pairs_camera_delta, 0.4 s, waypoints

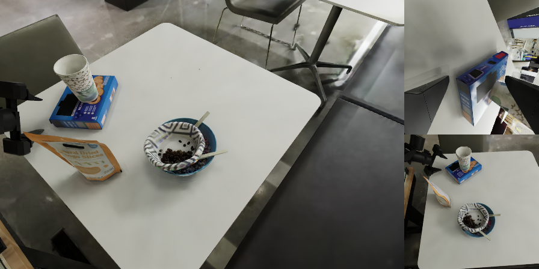R -467 -55 661, 18 -21 96, 11 -97 -23, 85. Camera 572, 0 -57 -82

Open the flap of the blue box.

position x=+2 y=+1 z=+5 rotation rx=-1.4 ry=+1.5 rz=-4.7 grip=+1
